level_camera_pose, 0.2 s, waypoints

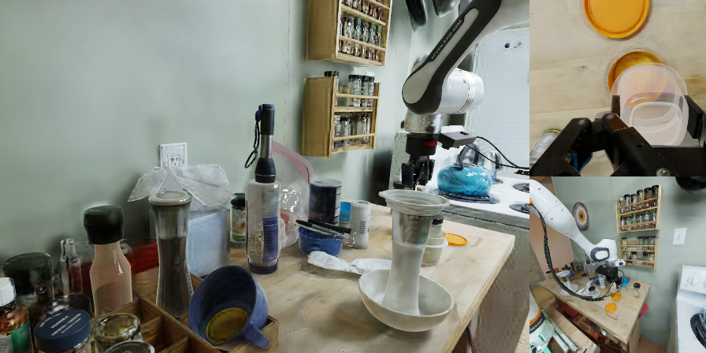R 412 231 891, 0 100 0, -75 0 -66, 56. Camera 339, 0 21 98, 100 -2 0
R603558473500600500425500434056

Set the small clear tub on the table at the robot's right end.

R603557472500600500425500434016
